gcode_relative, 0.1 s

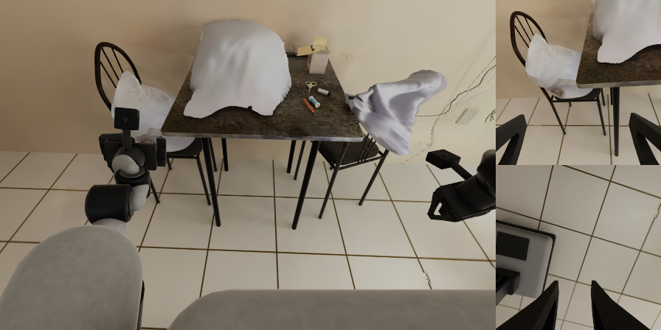R 370 -362 97, 21 5 -98, 25 -97 0, 27. L 537 327 172, 96 13 -23, 9 -98 -17, 89. Base. Camera 65 62 560, 70 0 -71, 0 -100 0

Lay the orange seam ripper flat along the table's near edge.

T1 G91 G1 X0.0 Y0.0 Z0.0 A0.0 B0.0 C0.0 S27.1
M100 (base) 4.9 0.6 0.0
